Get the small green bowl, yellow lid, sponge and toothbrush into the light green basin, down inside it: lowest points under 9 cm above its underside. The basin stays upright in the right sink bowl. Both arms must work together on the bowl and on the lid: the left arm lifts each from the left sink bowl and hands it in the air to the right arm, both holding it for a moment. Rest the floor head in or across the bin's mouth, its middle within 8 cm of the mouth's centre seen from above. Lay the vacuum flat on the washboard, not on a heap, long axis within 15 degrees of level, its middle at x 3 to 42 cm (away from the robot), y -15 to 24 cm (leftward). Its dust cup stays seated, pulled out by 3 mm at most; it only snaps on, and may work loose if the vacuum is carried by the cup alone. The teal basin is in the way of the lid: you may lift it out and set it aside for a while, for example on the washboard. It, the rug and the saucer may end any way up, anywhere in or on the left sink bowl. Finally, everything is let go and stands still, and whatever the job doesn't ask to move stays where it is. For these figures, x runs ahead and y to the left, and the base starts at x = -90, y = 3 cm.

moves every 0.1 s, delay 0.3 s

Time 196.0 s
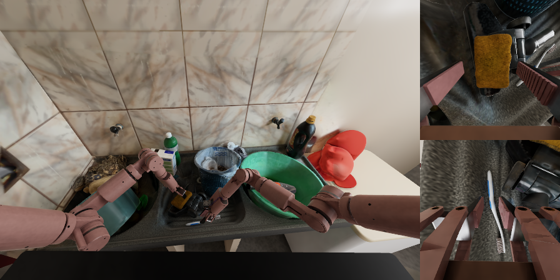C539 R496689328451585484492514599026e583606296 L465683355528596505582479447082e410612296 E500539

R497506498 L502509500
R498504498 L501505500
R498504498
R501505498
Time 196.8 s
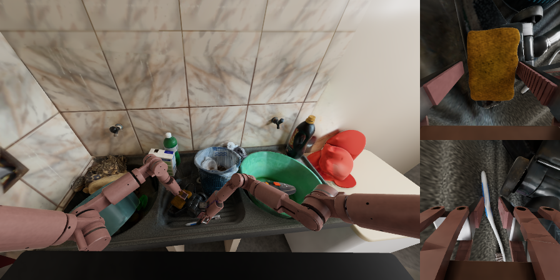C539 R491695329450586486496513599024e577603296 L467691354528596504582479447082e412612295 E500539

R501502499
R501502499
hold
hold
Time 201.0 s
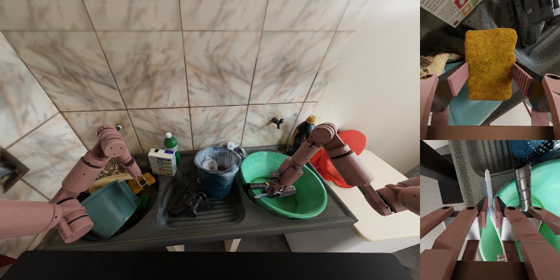C539 R577650341476597495509507599011e636600304 L423651352500599514572509431061e393608302 E500539

R551535509501502495490
R546537508501502495490
R538545506500502496490
R528550504500501497490
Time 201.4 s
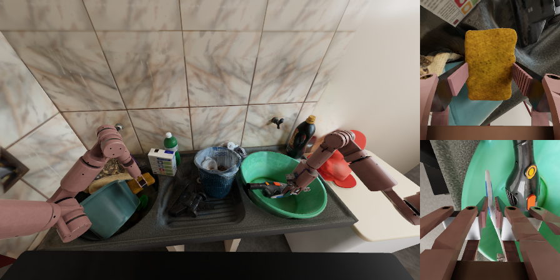C539 R600661346483599498513504599011e649599297 L423651352500599514572510431061e392607302 E500539

R515552501
R504552499
R498548498
R497543498
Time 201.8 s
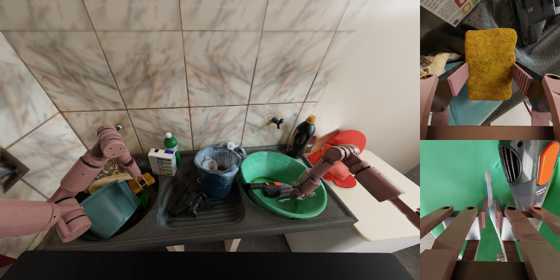C539 R615680350489599500515501599011e652601291 L423651352500599514572509431061e392607302 E500539

R497538499
R497532499 Le494497503
R497521499 Le494497503
R498513499
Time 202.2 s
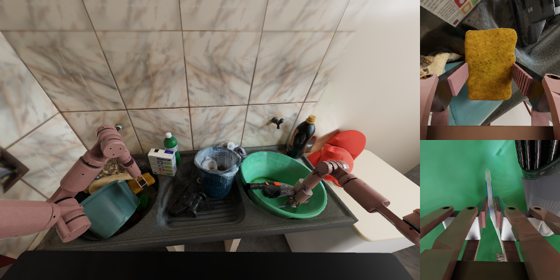C539 R615700350489599500516502599011e646607288 L423651352500599514572509431061e391607303 E500539

R500506501
hold
hold
hold
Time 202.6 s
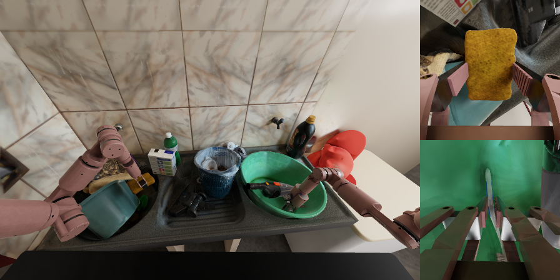C539 R614708350489599500516502599011e642609288 L423651352500599514572510431061e390607303 E500539

hold
hold
R499500500500500500514
R500500500500501500512
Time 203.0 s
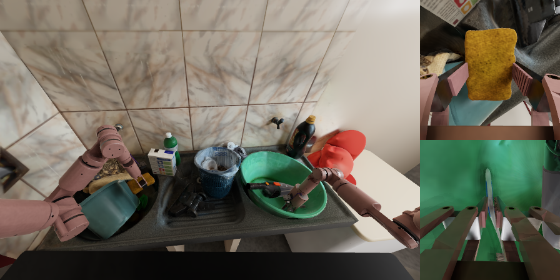C539 R614708350489599500516502599011e642609288 L423651352500599514572509431061e390607303 E500539

R500501500500501500509
R500500500
R500494500
R500489500
R502474500
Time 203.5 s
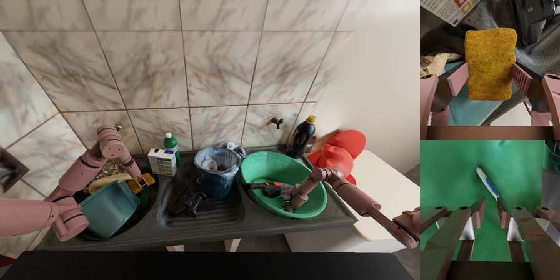C539 R614708350489599500516502599021e642609288 L423651352500599514572509431061e390607303 E500539

R503461499
R504451501
R503445501
R493447499501500501500
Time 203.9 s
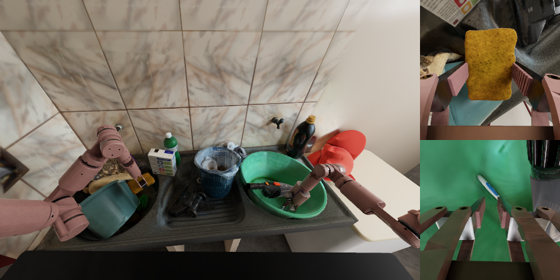C539 R614700350489599499516502599021e645607288 L423651352500599514572509431061e390607303 E500539

R483451497501501502500
R470464494501502503500
R458474492501503505500
R448483490501503506500
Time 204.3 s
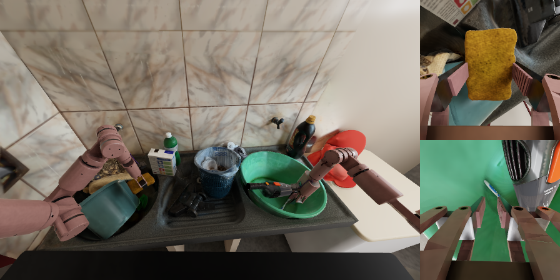C539 R613678348488599499517503599021e652602290 L423651352500599514572509431061e390607303 E500539

R444489489500503506500
R439489487500504507500
R437489487501504507500
R436494489501503507500
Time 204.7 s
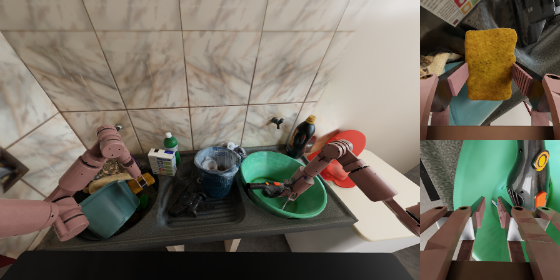C539 R594667345480598501521503598021e647604293 L423651352500599514572509431061e390607303 E500539

R437497492501504507500
R437504496500504507500
R436509499500503508500
R437515503500504507500
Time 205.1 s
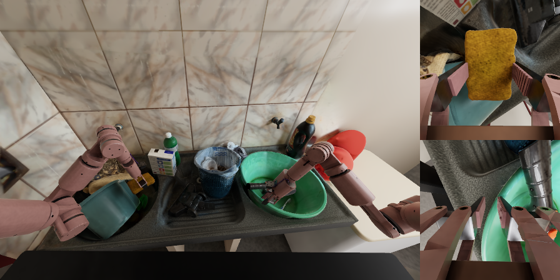C539 R568664339471596503527505596021e633610294 L423651352500599514572509431061e390607303 E500539

R440519505500504507500
R441520506500504507500
R440521506500504506500
R445518505500503505500
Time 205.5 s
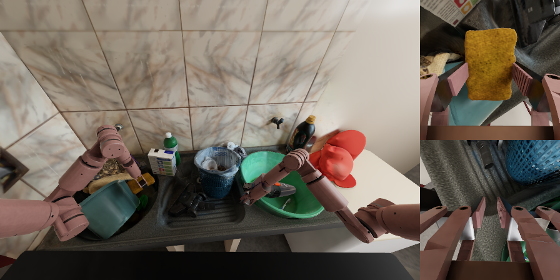C539 R541669340461592506532507594021e616614292 L423651352500599514572509431061e390607303 E500539

R451516505500503505500
R461513503500502505500
R469510502500502504500
R480507502
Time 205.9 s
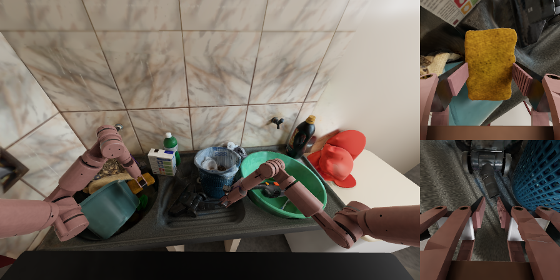C539 R517677343454588509537510592021e600615290 L423651352500599514572509431061e390607303 E500539

R487504500
R494502501
hold
hold
